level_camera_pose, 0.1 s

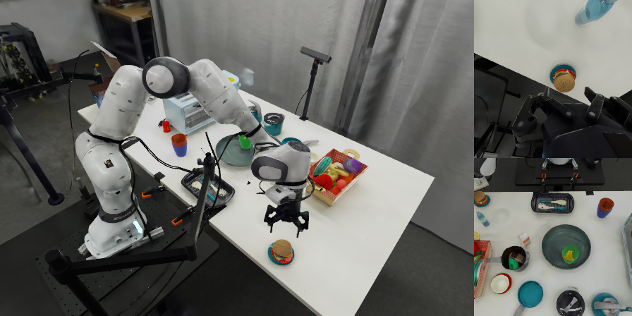R 167 873 582, -6 97 -24, 97 0 -22, 88. Camera 977, 0 66 75, 100 0 0
R542718395494597476597500478088

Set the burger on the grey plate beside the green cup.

R542720394494597476597500478088
